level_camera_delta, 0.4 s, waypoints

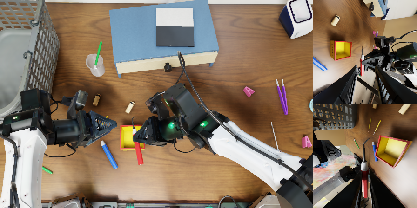R -49 757 167, -82 56 -12, 55 83 13, 14. L -122 707 185, 82 52 23, 50 -85 14, 38. Camera 898, 0 94 33, 100 0 0

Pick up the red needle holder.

R497481490495497507486 L502503498500500496499
